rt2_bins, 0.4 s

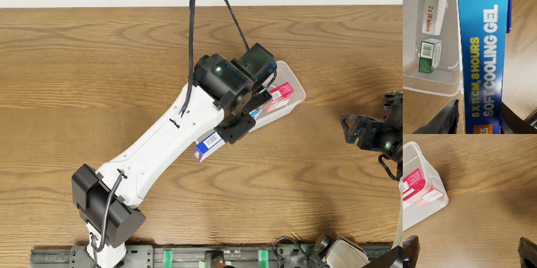R 306 -335 165, 69 23 -69, 0 -95 -32, 76. L 274 -25 220, 9 -11 -99, -78 -62 0, 25. Camera 25 34 900, 32 0 -95, -1 -100 0

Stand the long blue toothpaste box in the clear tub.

0 132 114 128 134 152 109 65 162 116 124 128 127 108 195
